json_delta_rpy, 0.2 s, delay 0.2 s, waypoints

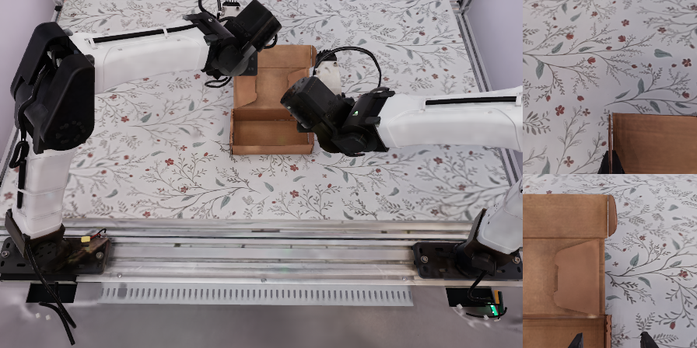R 299 -110 126, 81 1 -58, 2 -100 2, 39. L 413 72 125, 69 7 -72, 5 -100 -5, 0. Camera -179 13 750, 45 -1 -90, 1 -100 2

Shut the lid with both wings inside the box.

{"right": {"position": {"x": 55.8, "y": 12.7, "z": 20.2}, "rotation": {"roll": -1.8, "pitch": -21.9, "yaw": 0.0}, "grip": 0.43}, "left": {"position": {"x": -0.1, "y": -0.5, "z": 0.5}, "rotation": {"roll": -0.1, "pitch": 0.2, "yaw": 0.3}}}
